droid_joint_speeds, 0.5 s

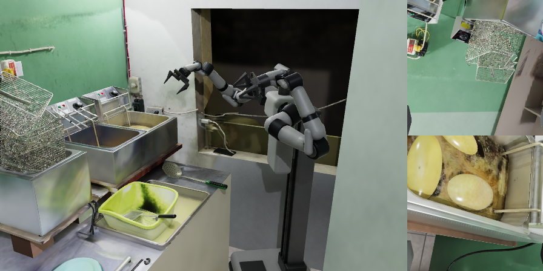R joints -29 50 17 -125 -11 35 -85, 546 -271 320, 68 35 -65, 74 -27 62, 89. L joints 25 76 123 -134 23 -47 -87, 272 247 413, 94 1 -34, -11 95 -29, 89. Camera 582 1734 760, -10 -93 -34, -99 11 0

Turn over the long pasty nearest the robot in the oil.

[-0.39, -0.18, -0.69, 0.05, -0.22, 0.53, 0.00, 0.01, 0.00, 0.00, 0.00, 0.00, 0.00, 0.00, 0.00, 0.01]
